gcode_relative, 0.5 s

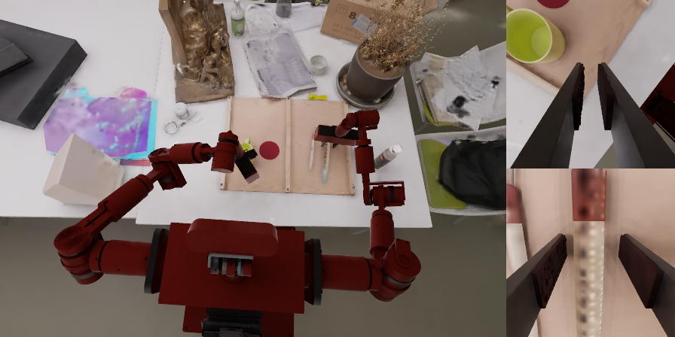R 529 -347 24, 15 -2 -99, -9 -100 0, 43. L 336 0 196, 9 -14 -99, -82 -57 1, 11. Camera -2 -32 1166, 33 1 -94, 6 -100 1

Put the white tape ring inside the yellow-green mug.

T1 G91 G1 X-1.1 Y-0.5 Z24.7 A-0.1 B0.2 C-0.1 S84.8
T2 G91 G1 X0.0 Y0.0 Z0.0 A0.0 B0.0 C0.0 S10.5
